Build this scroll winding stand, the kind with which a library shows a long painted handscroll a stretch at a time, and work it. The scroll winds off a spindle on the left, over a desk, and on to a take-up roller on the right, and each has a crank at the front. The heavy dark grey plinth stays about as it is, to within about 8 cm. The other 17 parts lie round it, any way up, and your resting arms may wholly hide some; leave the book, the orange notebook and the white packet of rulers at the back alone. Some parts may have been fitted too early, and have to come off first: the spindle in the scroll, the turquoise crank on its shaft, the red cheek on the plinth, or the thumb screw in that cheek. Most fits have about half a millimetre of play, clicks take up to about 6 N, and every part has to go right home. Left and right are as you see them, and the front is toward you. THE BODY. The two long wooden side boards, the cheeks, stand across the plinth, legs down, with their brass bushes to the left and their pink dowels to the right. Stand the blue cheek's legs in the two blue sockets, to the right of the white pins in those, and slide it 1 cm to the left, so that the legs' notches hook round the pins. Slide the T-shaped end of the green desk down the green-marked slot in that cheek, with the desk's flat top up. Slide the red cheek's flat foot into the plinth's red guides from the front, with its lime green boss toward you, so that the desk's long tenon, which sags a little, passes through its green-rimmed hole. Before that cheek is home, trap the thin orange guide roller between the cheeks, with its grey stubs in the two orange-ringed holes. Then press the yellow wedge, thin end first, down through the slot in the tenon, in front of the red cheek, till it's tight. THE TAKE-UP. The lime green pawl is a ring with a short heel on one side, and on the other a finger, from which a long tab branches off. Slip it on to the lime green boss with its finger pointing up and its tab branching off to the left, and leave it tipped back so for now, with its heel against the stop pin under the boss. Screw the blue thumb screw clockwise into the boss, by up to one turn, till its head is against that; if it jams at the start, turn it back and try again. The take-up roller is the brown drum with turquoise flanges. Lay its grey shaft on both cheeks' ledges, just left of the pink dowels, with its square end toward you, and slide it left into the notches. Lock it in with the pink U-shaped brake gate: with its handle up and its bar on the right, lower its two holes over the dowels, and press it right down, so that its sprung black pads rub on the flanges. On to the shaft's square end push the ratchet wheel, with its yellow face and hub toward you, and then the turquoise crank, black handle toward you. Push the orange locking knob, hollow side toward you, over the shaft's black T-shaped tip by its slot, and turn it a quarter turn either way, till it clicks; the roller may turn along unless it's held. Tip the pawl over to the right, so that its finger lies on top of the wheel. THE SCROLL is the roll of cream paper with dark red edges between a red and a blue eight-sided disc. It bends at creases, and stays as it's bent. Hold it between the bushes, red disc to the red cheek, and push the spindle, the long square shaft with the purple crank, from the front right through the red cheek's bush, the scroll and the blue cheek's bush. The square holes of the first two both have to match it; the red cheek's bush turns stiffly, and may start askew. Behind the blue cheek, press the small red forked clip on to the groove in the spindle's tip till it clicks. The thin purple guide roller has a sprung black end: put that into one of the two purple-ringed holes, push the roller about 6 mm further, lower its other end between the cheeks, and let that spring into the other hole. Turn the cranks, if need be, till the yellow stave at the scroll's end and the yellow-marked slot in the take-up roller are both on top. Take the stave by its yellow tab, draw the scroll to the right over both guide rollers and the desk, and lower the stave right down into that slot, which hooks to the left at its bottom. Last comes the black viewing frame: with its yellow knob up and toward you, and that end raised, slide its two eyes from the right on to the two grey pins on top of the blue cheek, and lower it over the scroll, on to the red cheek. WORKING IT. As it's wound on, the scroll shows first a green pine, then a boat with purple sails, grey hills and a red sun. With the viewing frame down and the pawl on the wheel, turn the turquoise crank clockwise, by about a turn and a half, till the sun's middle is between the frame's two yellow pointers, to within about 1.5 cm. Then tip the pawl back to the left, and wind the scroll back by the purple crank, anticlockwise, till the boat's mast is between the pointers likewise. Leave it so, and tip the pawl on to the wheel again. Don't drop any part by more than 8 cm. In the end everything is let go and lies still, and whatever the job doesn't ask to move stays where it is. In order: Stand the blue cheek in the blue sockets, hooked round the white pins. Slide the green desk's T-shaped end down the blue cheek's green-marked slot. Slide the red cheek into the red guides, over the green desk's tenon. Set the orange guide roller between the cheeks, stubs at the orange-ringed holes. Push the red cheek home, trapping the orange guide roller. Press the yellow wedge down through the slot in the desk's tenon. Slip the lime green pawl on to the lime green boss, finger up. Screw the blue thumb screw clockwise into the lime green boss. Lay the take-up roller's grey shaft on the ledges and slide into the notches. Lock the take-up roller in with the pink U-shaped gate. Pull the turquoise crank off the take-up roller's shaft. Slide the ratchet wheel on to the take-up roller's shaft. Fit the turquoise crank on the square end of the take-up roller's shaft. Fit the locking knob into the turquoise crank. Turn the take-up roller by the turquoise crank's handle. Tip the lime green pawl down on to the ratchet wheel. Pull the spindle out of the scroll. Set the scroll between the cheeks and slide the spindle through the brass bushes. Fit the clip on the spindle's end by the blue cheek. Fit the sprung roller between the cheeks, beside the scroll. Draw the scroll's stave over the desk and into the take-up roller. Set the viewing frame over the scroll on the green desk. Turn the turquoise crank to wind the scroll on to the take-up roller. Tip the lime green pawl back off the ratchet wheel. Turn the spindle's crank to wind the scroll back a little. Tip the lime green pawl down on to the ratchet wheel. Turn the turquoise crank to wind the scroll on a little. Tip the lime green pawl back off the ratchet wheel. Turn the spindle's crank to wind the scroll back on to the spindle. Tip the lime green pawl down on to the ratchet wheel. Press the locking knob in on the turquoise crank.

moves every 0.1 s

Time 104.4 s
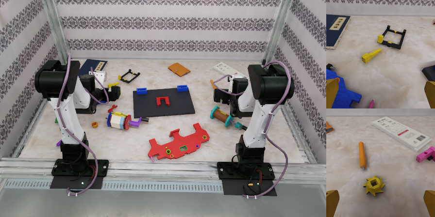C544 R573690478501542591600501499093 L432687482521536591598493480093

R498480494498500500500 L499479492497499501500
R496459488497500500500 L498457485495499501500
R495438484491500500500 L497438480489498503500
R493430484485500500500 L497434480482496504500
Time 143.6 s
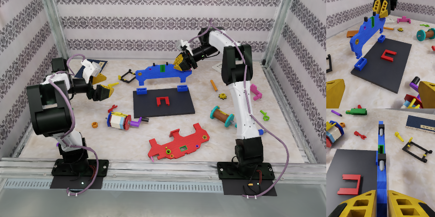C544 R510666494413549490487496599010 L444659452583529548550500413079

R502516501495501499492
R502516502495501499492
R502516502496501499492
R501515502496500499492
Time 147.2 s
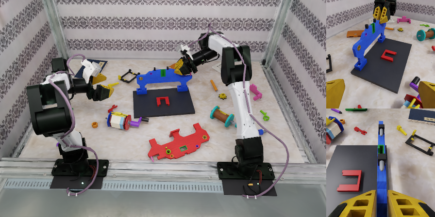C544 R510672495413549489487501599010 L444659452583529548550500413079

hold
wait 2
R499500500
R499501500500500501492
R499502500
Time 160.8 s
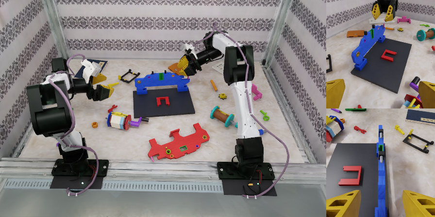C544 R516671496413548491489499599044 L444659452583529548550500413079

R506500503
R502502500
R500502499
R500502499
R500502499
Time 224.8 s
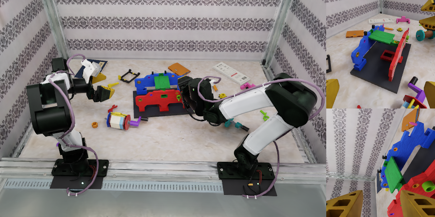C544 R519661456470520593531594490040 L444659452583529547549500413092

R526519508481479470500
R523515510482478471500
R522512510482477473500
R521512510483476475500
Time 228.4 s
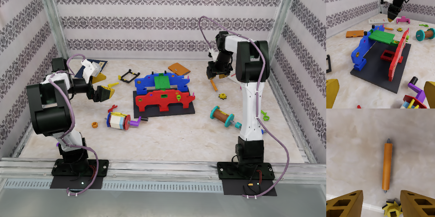C544 R561689503491595529597502523040 L444659452583529547549500413092

R507513497494502498500
R505508496496502499500
R502502498
hold
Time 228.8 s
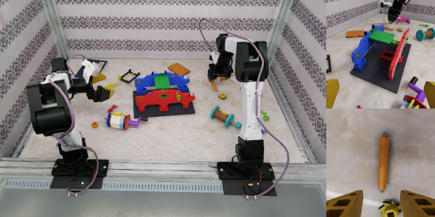C544 R562692502493597525598501522040 L444659452583529547549500413092

R500498501
R500498501
R499499501
hold
R500509506502503500500
R501517510503504501500
R501522511503505501500
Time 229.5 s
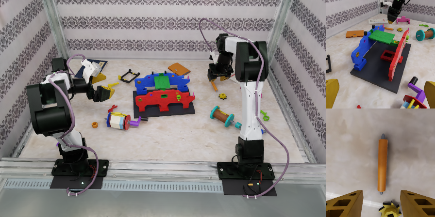C544 R562692503493596526598501520040 L444659452583529547549500413092

R501526511503504501500
R501526508502503500500
R501523507503502500500
R500520504501502500500
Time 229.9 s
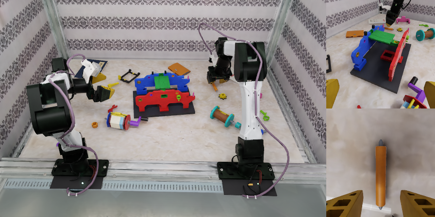C544 R562697505494596528598501518039 L444659452583529547549500413092

R500518501500501500500
R500518499498500500500
R499518497
R499518496497499500500
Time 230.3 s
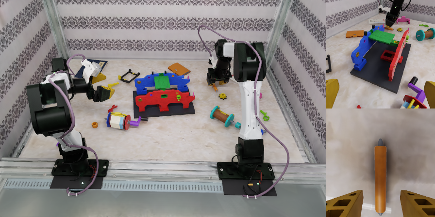C544 R563700505494596527598501518039 L444659452583529547549500413092

R499515496
R499513497
R499511498
R499509498
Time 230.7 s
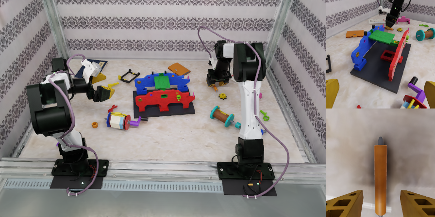C544 R563701505494596526598501518039 L444659452583529547549500413092

R499509498
R499509498
R499509498
R499507498
R499504499
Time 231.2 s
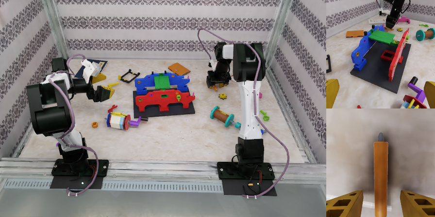C544 R563704504494597525598501518039 L444659452583529547549500413092

hold
hold
hold
hold
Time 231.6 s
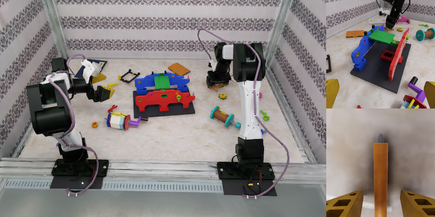C544 R563704504494597525598501518039 L444659452583529547549500413092

hold
R500499499500500500461
R500500499500500500461
R500499500500500500484
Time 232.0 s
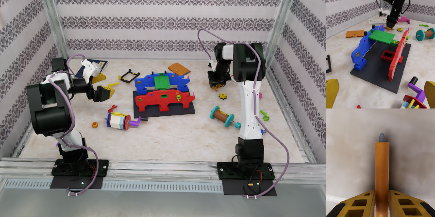C544 R563704504494597525598501518013 L444659452583529547549500413092

R500499500500500500489
R500499500500500500489
R500499500500500500489
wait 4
R500496500
R500493500
R500491500
R500488500
R500486500
R500483501
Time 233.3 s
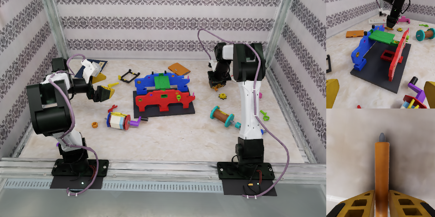C544 R563704504494597525598501518013 L444659452583529547549500413092

R500480501
R499478502
R499476503
R499474503
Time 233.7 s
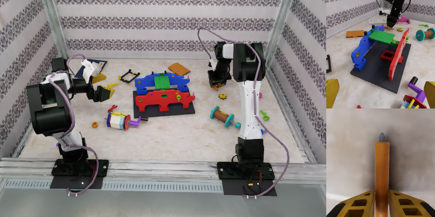C544 R563703504494597523598502518013 L444659452583529547549500413092

R488462497502500503490
R476450490502501507490
R463438482502502511490
R449428478503503515490
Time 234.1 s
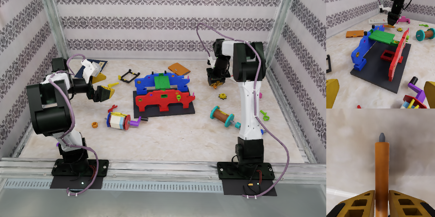C544 R558696500491597521598505518013 L444659452583529547549500413092

R458439484503503513490
R457445480502504515490
R455450476499505516490
R453453472498505517490
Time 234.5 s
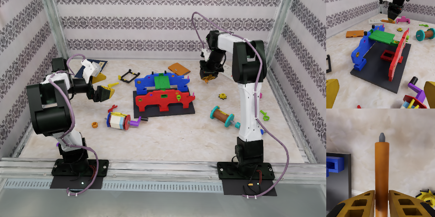C544 R546684495481596522597515517013 L444659452583529547549500413092

R450453471499504517490
R453456472499504517490
R469467478499504513490
R470472477498505513490
